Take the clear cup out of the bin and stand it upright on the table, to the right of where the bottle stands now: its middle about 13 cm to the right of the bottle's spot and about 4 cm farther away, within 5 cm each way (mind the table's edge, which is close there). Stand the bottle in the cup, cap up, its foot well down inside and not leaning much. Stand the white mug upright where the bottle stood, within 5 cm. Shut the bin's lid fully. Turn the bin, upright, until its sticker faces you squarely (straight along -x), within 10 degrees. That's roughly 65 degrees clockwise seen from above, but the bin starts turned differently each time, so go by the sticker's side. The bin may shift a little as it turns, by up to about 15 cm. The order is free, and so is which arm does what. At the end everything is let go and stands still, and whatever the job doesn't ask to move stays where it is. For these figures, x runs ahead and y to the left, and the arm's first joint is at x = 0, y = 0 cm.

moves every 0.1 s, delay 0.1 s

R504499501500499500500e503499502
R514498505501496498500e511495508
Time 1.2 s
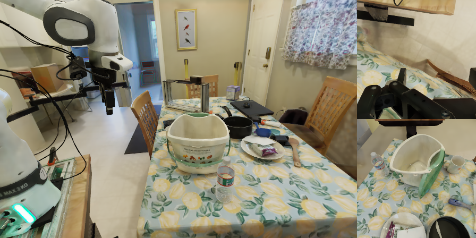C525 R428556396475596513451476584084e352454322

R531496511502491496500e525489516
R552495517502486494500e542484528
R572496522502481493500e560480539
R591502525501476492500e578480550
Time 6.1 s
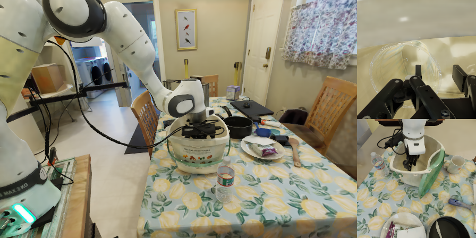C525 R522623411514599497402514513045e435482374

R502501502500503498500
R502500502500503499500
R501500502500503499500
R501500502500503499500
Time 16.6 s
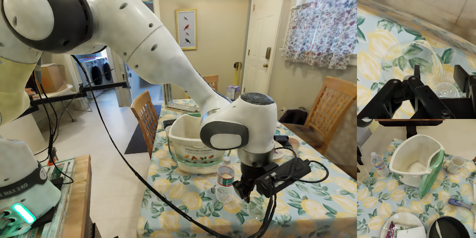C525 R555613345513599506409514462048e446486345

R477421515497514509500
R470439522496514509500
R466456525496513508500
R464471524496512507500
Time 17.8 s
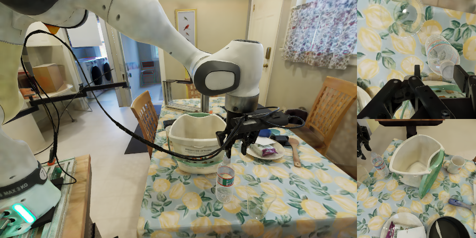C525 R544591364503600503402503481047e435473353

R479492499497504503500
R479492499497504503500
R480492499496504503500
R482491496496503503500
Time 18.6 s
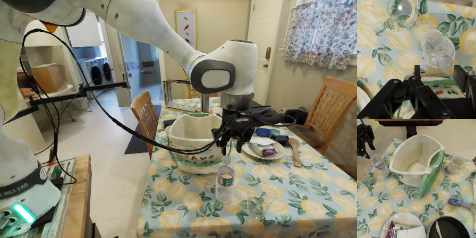C525 R541591367501600502401502484047e434472354

R486492492497502502500
R488492494498502502500
R491494496
R495497498
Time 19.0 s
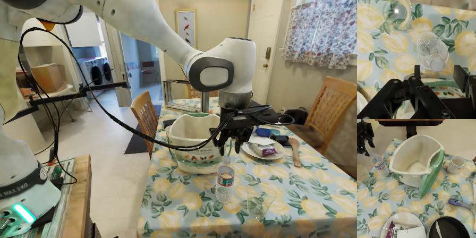C525 R538589365500600500401500485047e432470354

R498500499
hold
R502502501
R502502501
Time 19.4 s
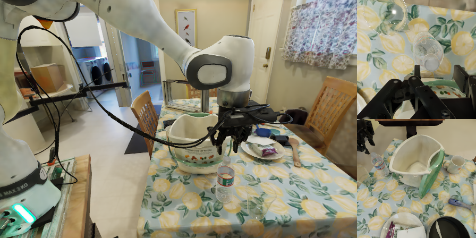C525 R537589365499600500401499486047e432470353

R503501501
R503501500
R503501500
R503501500
R503501500
R503501500
R503511500
R503518501
R503523501
R504524502
R506521502
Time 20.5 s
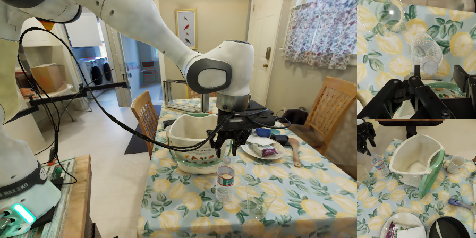C525 R536593365498600499401498486047e433471354

R506517503
R506514504
R506513505
R506512505
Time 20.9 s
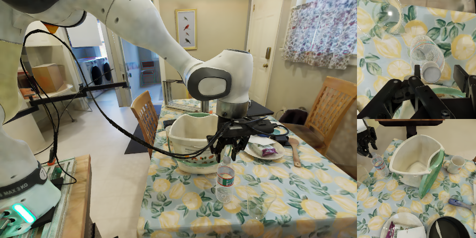C525 R536597364498600498401497486047e435473355

R506513506
R506510506502500497500
R506508506502500498500
R505505505
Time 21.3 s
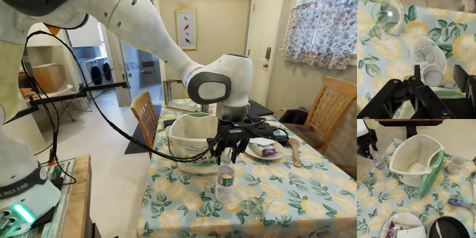C525 R536600364498600498401498485047e435474355

R505503505
R506503505502500498500
R506503505502500498500
R505503505
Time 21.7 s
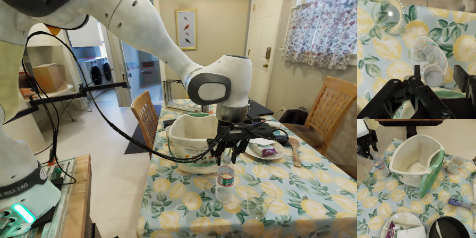C525 R537600365499600498401498485047e436474355

R504502504
R502501502
hold
hold
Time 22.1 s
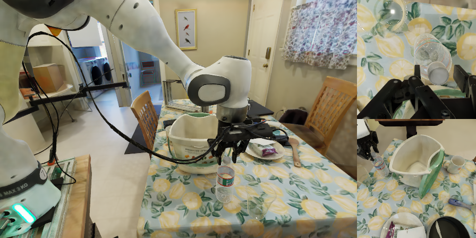C525 R538601366499600499401499486047e436475355

hold
hold
hold
hold
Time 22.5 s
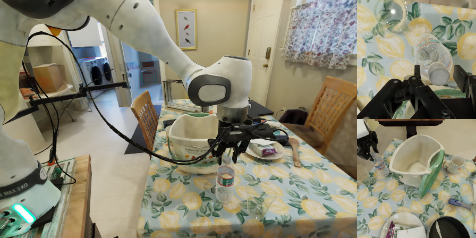C525 R538600366500600500401499486047e436475355

hold
R500500500500500500460
R500500500500500500460
R500500500500500500460
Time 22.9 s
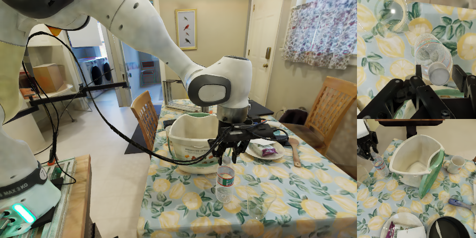C525 R538600366500600500401499486034e436475355

R500500500500500500466
R499500500500500500473
R499500500500500500473
R499500499500500500473
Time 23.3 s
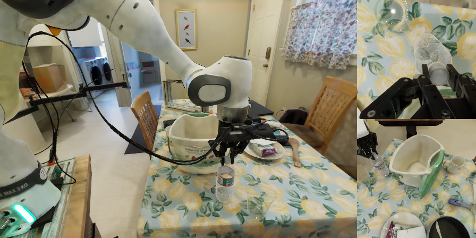C525 R538600366500600500401500485027e435474355

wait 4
R499478500
R499456500
R499435500
R496420499
R494415496
R493416493498500502490
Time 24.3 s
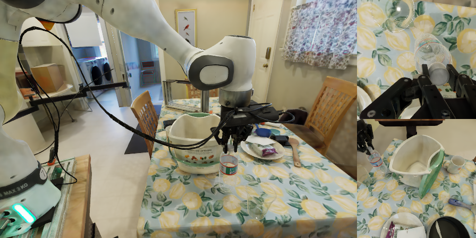C525 R540582367502600502401502485027e431469353

R503434485497500502490
R513452479496501502490
R520469475496501503490
R528485471496500503490
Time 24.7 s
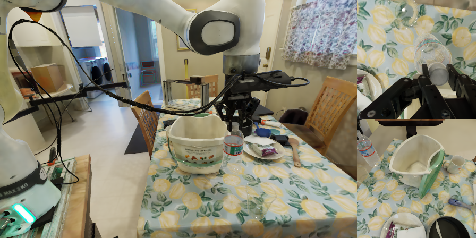C525 R543564364503600503401503486027e427466350

R535495468496500503490
R540501468497500503490
R542508470497500503490
R543513472498500503490
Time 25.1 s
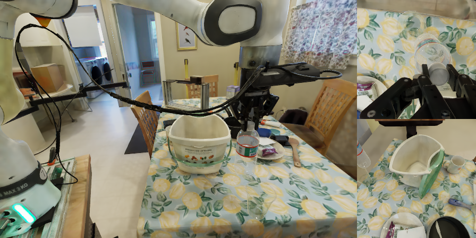C525 R553562355502600501401503486027e434471349

R541515476498500503490
R530526485498500503490
R520536492499500503490
R511543498
